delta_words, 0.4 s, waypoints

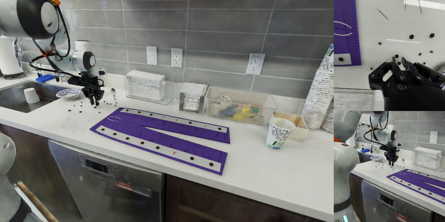R -419 453 903, -3 100 2, -96 -3 27, 29. Camera 481, 1 49 87, 100 -1 0

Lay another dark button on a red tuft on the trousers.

R left 1 down 14 near 2 tipnear 1 cw 1 tipright 2 close 1
